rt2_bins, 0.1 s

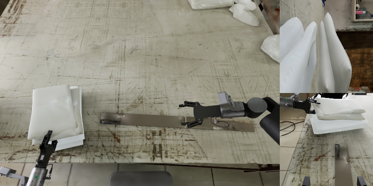R 394 -173 254, 1 95 -30, 100 0 1, 69. L 334 402 141, 99 -5 -10, 10 0 100, 42. Camera 157 5 884, 47 0 -88, 0 -100 0

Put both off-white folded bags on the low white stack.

0 128 128 128 128 128 128 0 128 128 128 128 128 128 255
